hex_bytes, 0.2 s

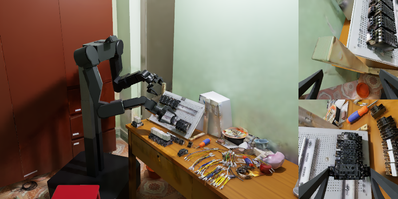R 152 759 1705, 85 51 -15, -52 74 -44, 69. L 86 669 2044, 73 62 -29, -61 39 -69, 99. Camera 874, 0 34 94, 100 0 0

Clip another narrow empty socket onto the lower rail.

7857F28228457FB83F738800800800800800800036
